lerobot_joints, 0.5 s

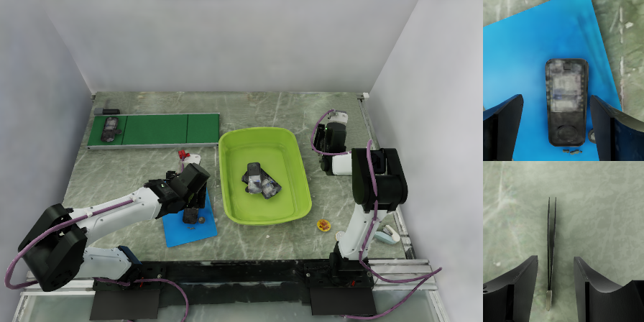R joints 0 108 47 33 10 5, 468 -331 41, 87 -18 -46, -19 -98 1, 35. L joints -46 75 40 -26 -26 -33, 233 147 67, 63 -2 -78, -9 -100 -5, 67. Camera -184 8 942, 53 -3 -85, -2 -100 2
{"right_j1.pos": 0.1, "right_j2.pos": 108.4, "right_j3.pos": 46.9, "right_j4.pos": 32.9, "right_j5.pos": 9.8, "right_j6.pos": 4.8, "right_grip.pos": 40, "left_j1.pos": -45.8, "left_j2.pos": 74.7, "left_j3.pos": 39.8, "left_j4.pos": -25.8, "left_j5.pos": -25.6, "left_j6.pos": -32.7, "left_grip.pos": 76}

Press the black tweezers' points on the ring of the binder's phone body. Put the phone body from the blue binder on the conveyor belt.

{"right_j1.pos": 1.4, "right_j2.pos": 113.1, "right_j3.pos": 45.0, "right_j4.pos": 39.8, "right_j5.pos": 11.1, "right_j6.pos": 6.0, "right_grip.pos": 39, "left_j1.pos": -47.3, "left_j2.pos": 80.3, "left_j3.pos": 37.0, "left_j4.pos": -18.1, "left_j5.pos": -27.0, "left_j6.pos": -35.2, "left_grip.pos": 77}
